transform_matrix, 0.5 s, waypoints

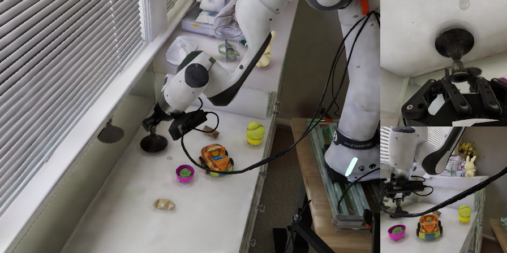R 655 -25 94, 44 -37 -82, 65 76 1, 41. Camera 477 1007 959, 4 -77 -64, -100 -5 0
matrix: -0.620 0.649 0.441 0.655 0.535 0.761 -0.368 -0.025 -0.574 0.008 -0.819 0.094; gripper: 0.041

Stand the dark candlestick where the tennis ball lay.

matrix: -0.624 0.642 0.446 0.659 0.520 0.767 -0.376 -0.027 -0.584 -0.003 -0.812 0.086; gripper: 0.002
